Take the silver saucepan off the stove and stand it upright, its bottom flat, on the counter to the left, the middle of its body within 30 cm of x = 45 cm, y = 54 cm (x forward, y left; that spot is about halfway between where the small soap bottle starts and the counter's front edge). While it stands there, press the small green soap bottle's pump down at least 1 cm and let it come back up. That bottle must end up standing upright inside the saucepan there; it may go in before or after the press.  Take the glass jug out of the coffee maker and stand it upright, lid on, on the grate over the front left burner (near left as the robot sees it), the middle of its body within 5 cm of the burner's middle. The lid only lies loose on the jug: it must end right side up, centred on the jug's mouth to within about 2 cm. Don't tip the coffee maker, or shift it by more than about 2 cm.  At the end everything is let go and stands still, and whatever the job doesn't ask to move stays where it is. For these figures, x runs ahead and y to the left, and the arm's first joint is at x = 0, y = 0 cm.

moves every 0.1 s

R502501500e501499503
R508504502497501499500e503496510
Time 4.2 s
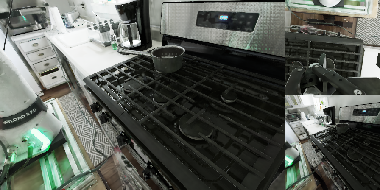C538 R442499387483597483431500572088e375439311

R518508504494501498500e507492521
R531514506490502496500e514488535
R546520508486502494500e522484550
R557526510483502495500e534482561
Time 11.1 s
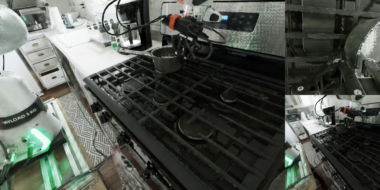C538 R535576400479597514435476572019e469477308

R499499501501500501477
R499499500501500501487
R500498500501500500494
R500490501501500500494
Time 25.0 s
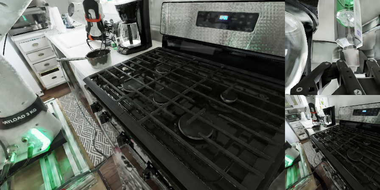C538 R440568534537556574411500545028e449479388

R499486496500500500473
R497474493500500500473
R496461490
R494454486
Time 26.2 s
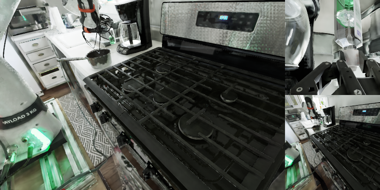C538 R438555531537556574411500545028e448471383

R500497498
R500498500
hold
hold
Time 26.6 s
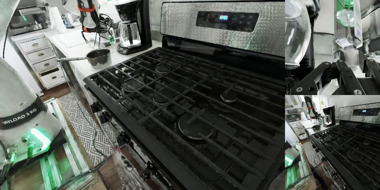C538 R438555530537556574410500545028e448470382

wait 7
R500496493501496499490
R498492484501492499490
R497486467500485500490
R496481452500479501490
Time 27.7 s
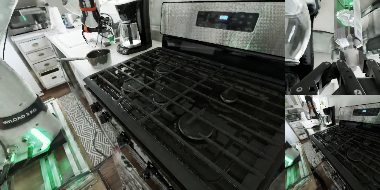C538 R437553527531555577407501537028e450468378

R496477440499476501490
R496475432499474501490
R493476429499474500490
R490477428499474500490
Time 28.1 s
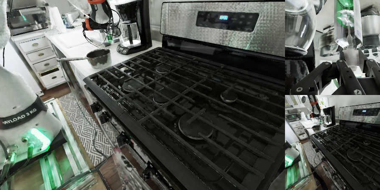C538 R437547512513555583401500515028e454462365

R487479428499474500490
R484480427499473500490
R482481426499473500490
R481482425500474500490
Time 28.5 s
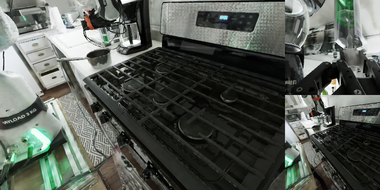C538 R433542489488556582401501485028e458458348

R480485425500474501490
R479488425501474501490
R482509439501479502490
R485528453502483503490
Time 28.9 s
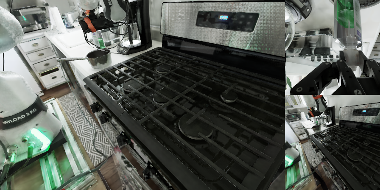C538 R430542470472559576407502465028e459457337

R487543473503489504490
R488552488504492506490
R491547499504496506490
R492540506504497506490
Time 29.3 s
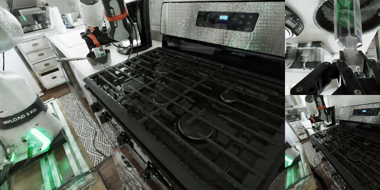C538 R428560461467560573410502457028e468468333

R491529509504498505490
R493521509504499504490e522541499
R496510509503499504490e515530498
R498502508502500504490
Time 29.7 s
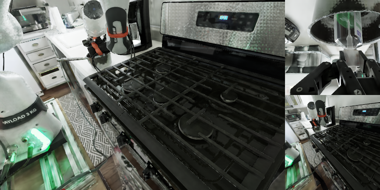C538 R427567462465557574410502456028e473477333

R499500506501500503490
R498500504
R498500504
R498500504
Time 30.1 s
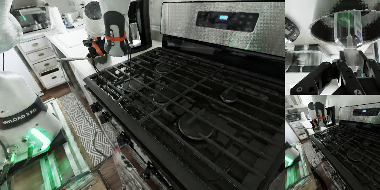C538 R427567462464557574410502456028e474478333

R498500503
R498500503
R498500502
R498500502
